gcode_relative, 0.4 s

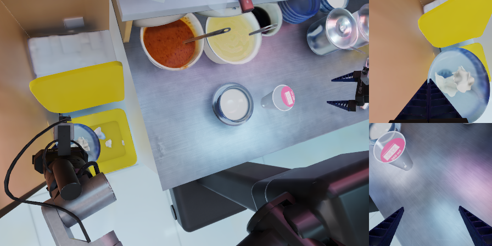R 243 -355 140, 28 51 -81, 73 -66 -17, 103. L 298 636 123, 48 18 -86, -19 -93 -31, 3. Camera 278 495 887, -1 -30 -96, -25 -92 29

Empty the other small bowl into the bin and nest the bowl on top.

T1 G91 G1 X0.0 Y0.0 Z0.0 A0.0 B0.0 C0.0 S103.4
T2 G91 G1 X-7.7 Y29.9 Z-4.9 A16.7 B1.3 C0.3 S0.0
